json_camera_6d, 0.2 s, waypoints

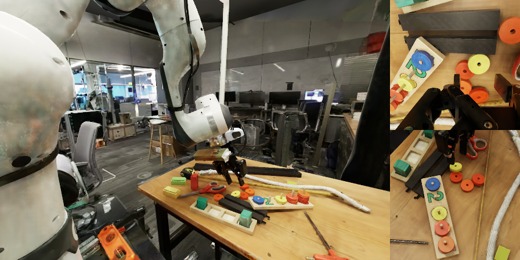R 155 201 650, 35 92 15, -66 13 74, 48. Camera 398, -3 -98 -21
{"arm": {"position": [0.155, 0.201, 0.650], "rotation": [-0.660, 0.364, -0.657, -0.662, 0.131, 0.738], "gripper": 0.048}}

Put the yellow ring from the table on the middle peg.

{"arm": {"position": [0.147, 0.208, 0.655], "rotation": [-0.646, 0.380, -0.662, -0.675, 0.122, 0.728], "gripper": 0.048}}
